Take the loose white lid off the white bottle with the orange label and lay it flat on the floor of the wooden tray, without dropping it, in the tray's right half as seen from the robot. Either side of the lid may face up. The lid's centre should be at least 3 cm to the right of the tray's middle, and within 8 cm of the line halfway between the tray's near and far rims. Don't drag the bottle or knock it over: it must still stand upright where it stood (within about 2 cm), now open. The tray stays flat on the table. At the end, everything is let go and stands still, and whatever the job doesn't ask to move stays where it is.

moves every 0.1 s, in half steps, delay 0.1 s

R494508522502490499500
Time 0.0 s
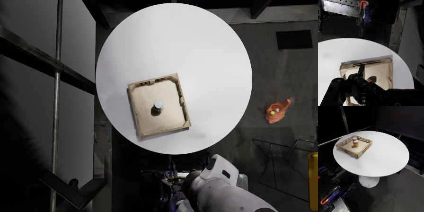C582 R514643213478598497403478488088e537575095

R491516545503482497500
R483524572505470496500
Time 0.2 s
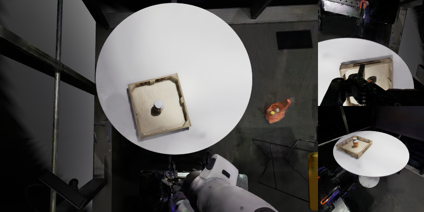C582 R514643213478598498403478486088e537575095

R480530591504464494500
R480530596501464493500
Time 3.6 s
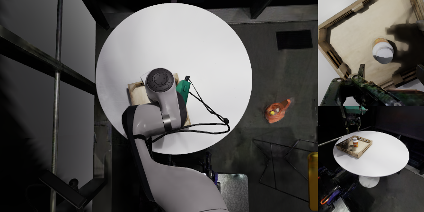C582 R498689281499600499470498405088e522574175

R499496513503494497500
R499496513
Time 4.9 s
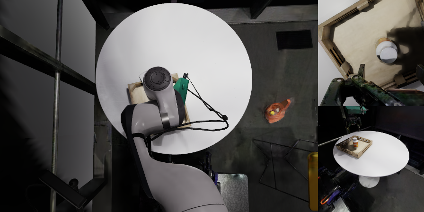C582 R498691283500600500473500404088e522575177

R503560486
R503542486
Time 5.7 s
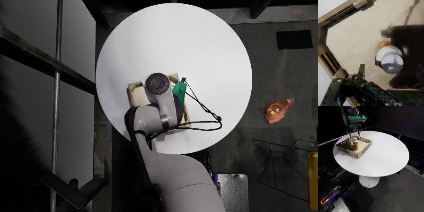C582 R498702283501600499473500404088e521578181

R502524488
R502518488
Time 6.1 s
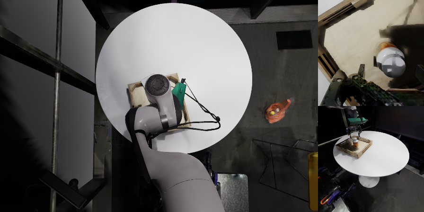C582 R498705283501600499473500404088e520579182

R503502488
R503502488
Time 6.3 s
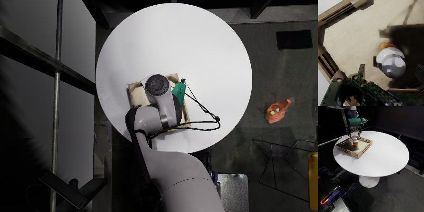C582 R498705283501600499473500404088e520579183

R503502488
R503500488
R502498490
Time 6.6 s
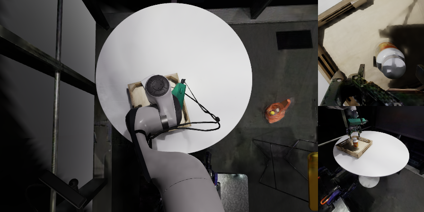C582 R498706282501600500473500404088e520579183

R501494491
R501492493
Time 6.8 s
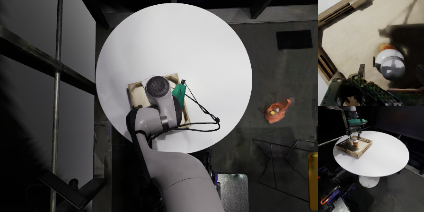C582 R498707282501600500473500404088e520579182

R500490496
R500492496
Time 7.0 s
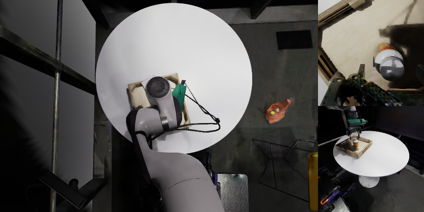C582 R498706281501600500473500404088e520579182

R499496498
hold
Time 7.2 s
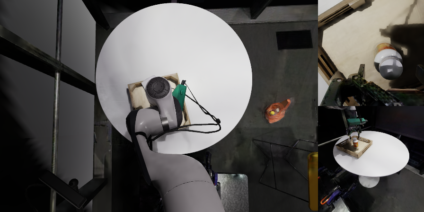C582 R499705281501600500473500404088e521578181

hold
hold
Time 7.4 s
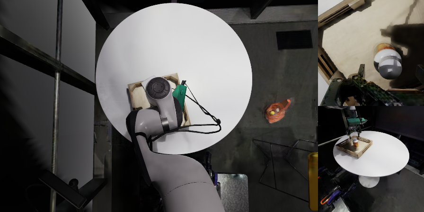C582 R499705281501600500473500404088e521578181

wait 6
R499502503499502503460
R499502503499502503460
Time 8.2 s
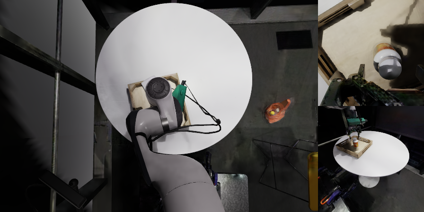C582 R499705281501600500473500404088e521578181

R499502503498502501460
R498502501498502501460
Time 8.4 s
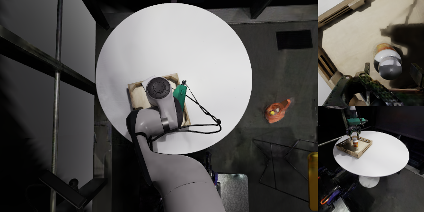C582 R499705281500600500473500404064e521578181

R496502502500500500460
R496502502500500500460
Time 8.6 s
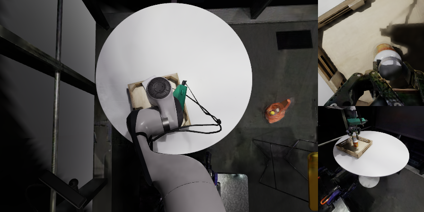C582 R499705281500600500472500404043e521578181

R496502502500500500462
R496502502500500500462
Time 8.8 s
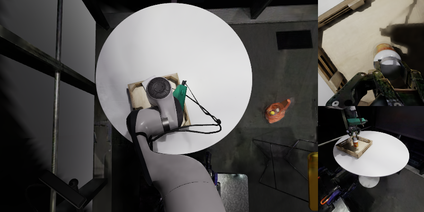C582 R499705281500600500473500404038e521578181

R496502502500500500462
hold
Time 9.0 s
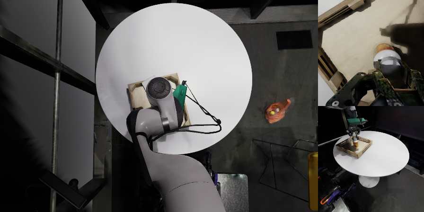C582 R499705281500600500472500404038e521578181

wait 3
R499486503
R499470503
R506456499
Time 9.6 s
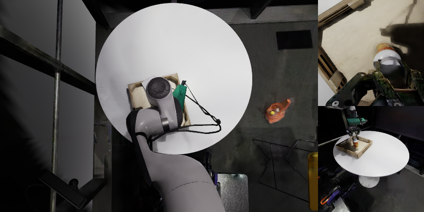C582 R498705281500600500473500404038e521578181

R516444496
R517450493
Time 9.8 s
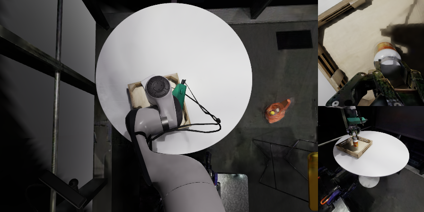C582 R498703282500600500473500404038e521578181

R518460490
R517470489
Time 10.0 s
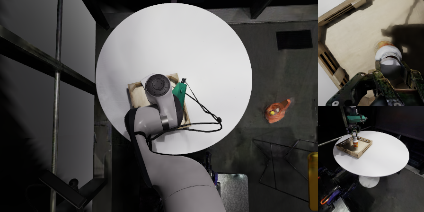C582 R498701282500600500473500404038e521577180

R517478489
R517482489
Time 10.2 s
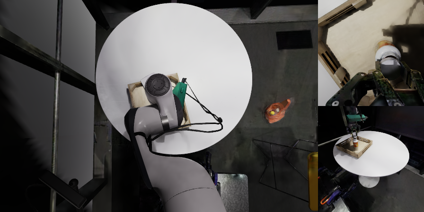C582 R498700282500600500473500404038e521577180

R517482489
R515482489
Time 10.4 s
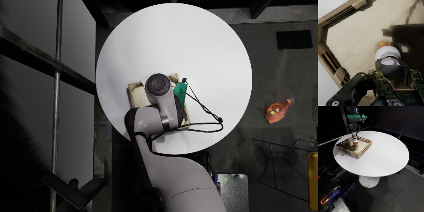C582 R498700282500600500472500404038e521577179

R512486488
R507492491
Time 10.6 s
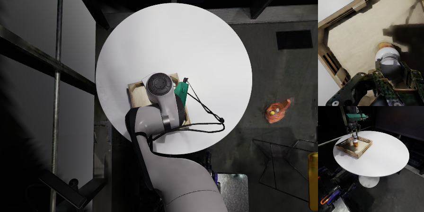C582 R499698282500600500472500404038e522576179

R504500490
R501504493
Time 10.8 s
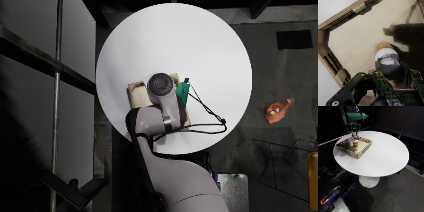C582 R500697281500600500471500404038e522576178

R501506497
R499504503
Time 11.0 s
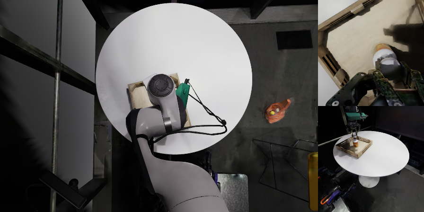C582 R500697280500600499472499404038e522575177

R498502505
R499500507
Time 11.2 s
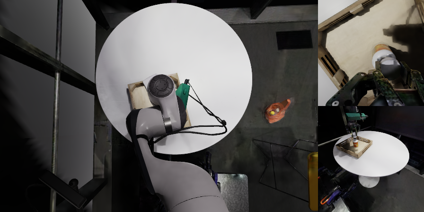C582 R500698280500600499472499404038e522575177

R499500507
R499500507
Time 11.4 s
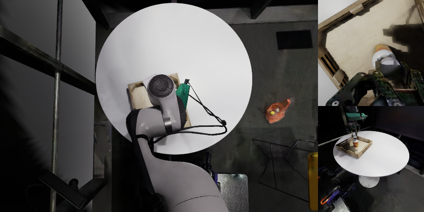C582 R500698280500600499472499404038e522575177

R499500507
R498502505
R500502504
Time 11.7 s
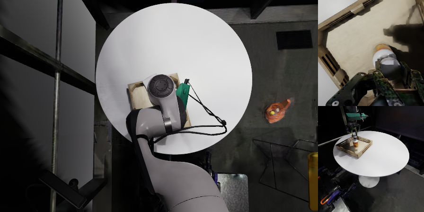C582 R500698280500600500472500404038e522575177

hold
hold
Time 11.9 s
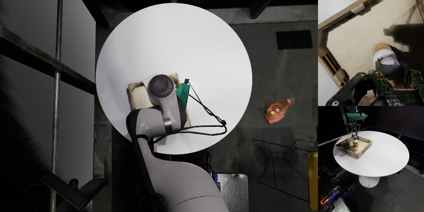C582 R500698280500600500473500404038e522575177

hold
R525498494
R551494487
R576506479
R591516470
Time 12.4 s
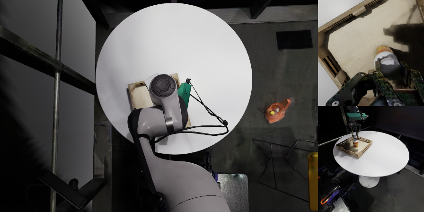C582 R503698280500600500473500404038e523575177

R577518467
R558540469
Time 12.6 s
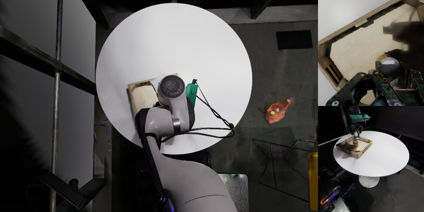C582 R510699280501600500473500404038e525575177

R538558473
R523560477
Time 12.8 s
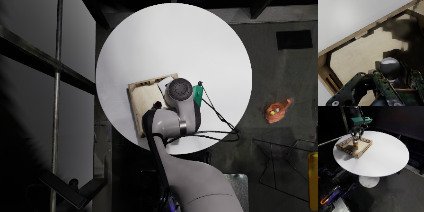C582 R515702278501600500473500404038e526575177

R515574483
R509580492
